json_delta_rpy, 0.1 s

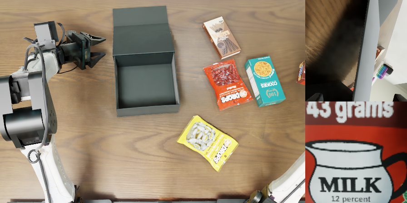R 387 -498 93, 2 7 -100, 94 -33 0, 66. L 508 195 75, 46 -76 -46, 58 -13 81, 48. Camera 34 47 903, 33 -2 -95, -1 -100 2

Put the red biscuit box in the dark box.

{"right": {"position": {"x": -1.6, "y": 10.6, "z": 0.9}, "rotation": {"roll": 0.3, "pitch": 0.1, "yaw": -2.4}, "grip": 0.28}, "left": {"grip": 0.55}}
